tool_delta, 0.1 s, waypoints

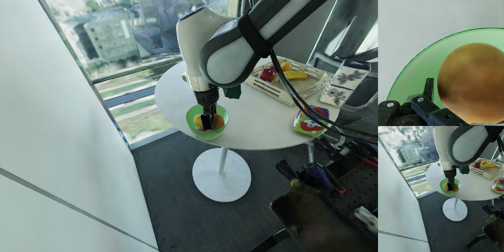R 58 402 396, 17 98 -4, -24 1 -97, 81. Camera 448, -6 71 70, 100 8 0

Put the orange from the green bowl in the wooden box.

R500501500500501500448
